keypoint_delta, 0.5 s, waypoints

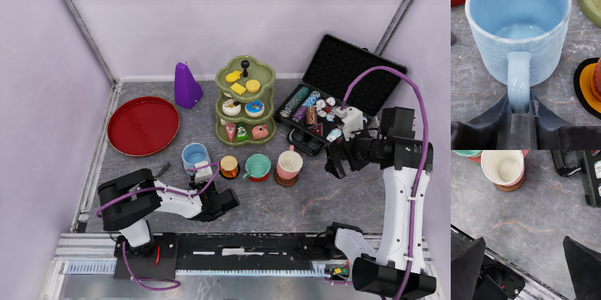R 296 694 359, -36 77 52, 83 1 56, 87. L -120 907 400, -26 29 92, 96 1 27, 16. Camera 954, -3 87 49, 100 3 0

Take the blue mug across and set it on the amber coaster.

R500500500496499497504499502 L500499501529498508473498493
